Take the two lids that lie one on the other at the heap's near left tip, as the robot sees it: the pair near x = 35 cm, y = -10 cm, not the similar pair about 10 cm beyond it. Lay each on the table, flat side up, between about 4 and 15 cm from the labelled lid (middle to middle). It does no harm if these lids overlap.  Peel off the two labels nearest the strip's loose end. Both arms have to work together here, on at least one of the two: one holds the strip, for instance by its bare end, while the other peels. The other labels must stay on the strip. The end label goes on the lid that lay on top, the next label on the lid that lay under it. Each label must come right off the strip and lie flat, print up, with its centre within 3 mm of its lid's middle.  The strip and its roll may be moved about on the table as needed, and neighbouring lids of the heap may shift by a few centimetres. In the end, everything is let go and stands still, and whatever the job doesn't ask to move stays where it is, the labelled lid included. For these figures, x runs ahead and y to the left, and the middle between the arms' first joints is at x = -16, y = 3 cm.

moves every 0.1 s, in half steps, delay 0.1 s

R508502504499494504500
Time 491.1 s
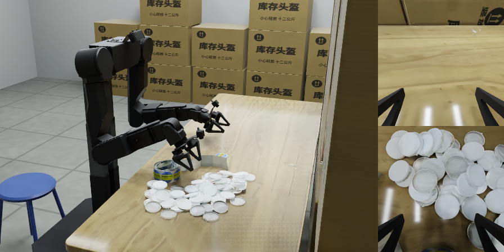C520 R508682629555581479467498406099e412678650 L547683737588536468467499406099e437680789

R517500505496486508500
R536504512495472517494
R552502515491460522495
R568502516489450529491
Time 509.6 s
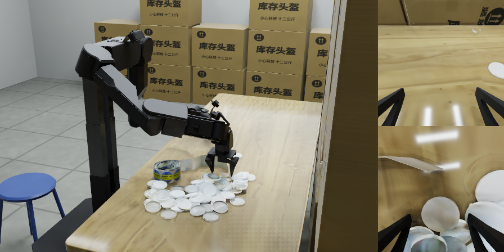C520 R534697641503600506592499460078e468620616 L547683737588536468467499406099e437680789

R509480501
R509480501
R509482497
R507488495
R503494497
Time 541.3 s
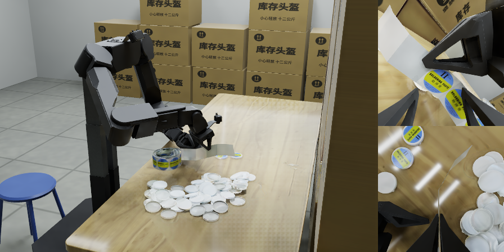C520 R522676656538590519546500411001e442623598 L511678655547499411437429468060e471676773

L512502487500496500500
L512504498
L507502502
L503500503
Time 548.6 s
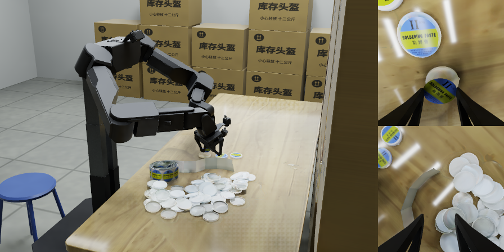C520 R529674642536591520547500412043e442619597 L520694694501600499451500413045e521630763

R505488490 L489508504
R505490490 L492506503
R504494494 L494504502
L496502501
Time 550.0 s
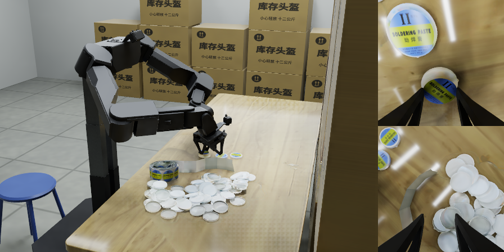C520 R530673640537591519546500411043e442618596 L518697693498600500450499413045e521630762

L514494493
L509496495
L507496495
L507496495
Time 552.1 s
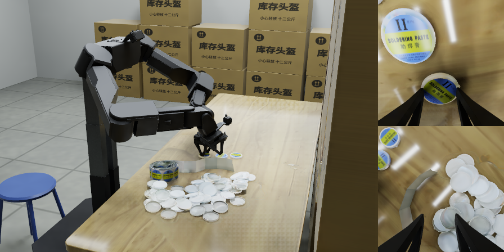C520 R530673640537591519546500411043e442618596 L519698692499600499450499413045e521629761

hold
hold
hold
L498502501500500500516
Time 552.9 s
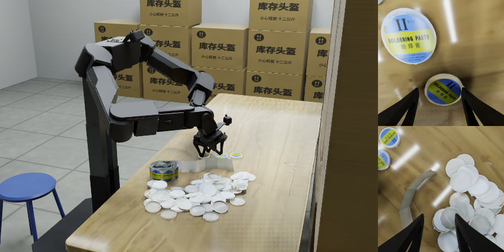C520 R530673640537591519546500411043e442618596 L519699692500600500450500413059e521628760

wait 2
L500492500
L500482500
L500462506
L502442510
L499430520
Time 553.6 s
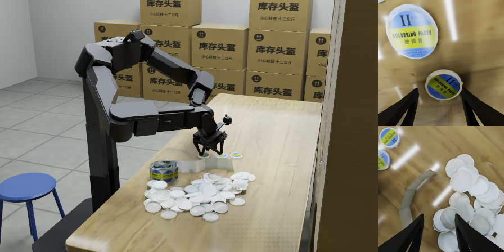C520 R530673640537591519546500411043e442618596 L518695693499600501450500413059e522626761

L502432540
L502448540
L500462528e514460527
L501480515e509472512
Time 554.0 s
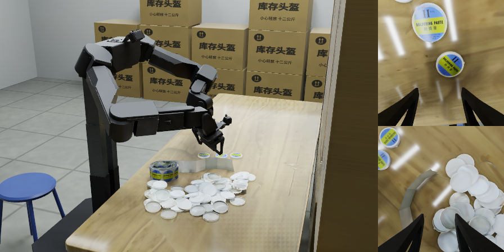C520 R530673640537591519546500411043e442618596 L517685698498600501450500413059e525619765

L510486509
L509494507
L509494507
L509496507
L509496507
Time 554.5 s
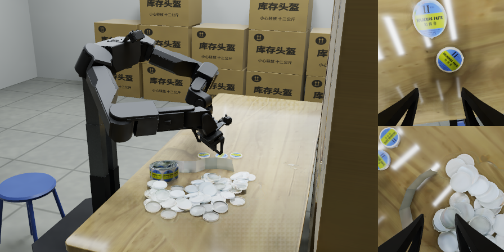C520 R530673640537591519546500411043e442618596 L516683699498600500450500414059e526616765

L508494504
L504494501
L504496499
hold
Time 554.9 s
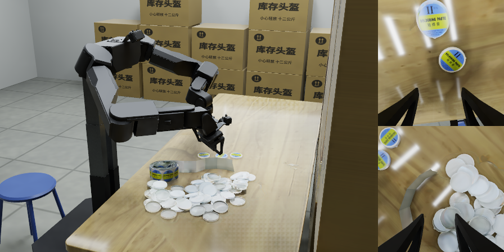C520 R530673640537591519546500411043e442618596 L517683699499600500450500414059e526616766

hold
hold
hold
hold
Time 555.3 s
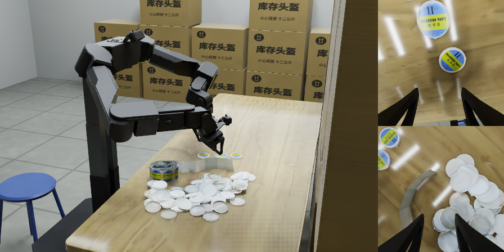C520 R530673640537591519546500411043e442618596 L517683700499600500450500413059e526616766

hold
hold
hold
hold
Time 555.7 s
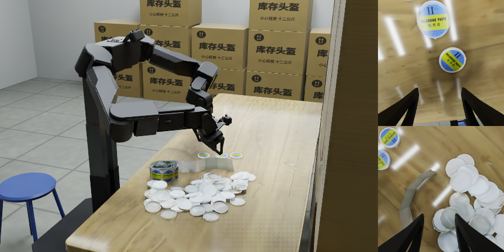C520 R530673640537591519546500411043e442618596 L517683700499600500450500413059e526616766

hold
hold
hold
hold
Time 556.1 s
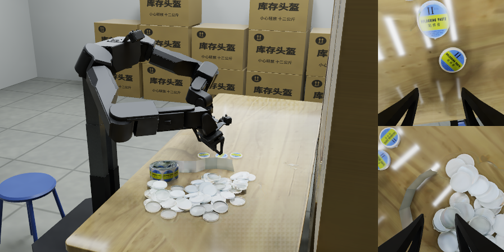C520 R530673640537591519546500411043e442618596 L517683700499600500450500413060e526616766

done
